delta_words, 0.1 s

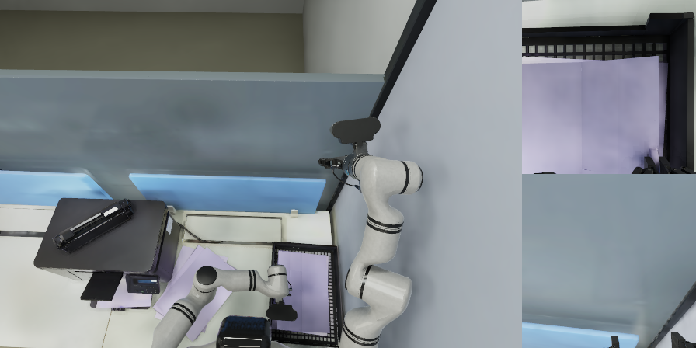R 201 693 438, -6 79 61, 99 -2 12, 62. L 63 1240 163, 6 100 0, -100 6 6, 8. Camera 1294, -1 87 49, 100 1 0

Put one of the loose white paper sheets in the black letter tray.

L right 1 down 5 near 4 tipleft 1 close 8
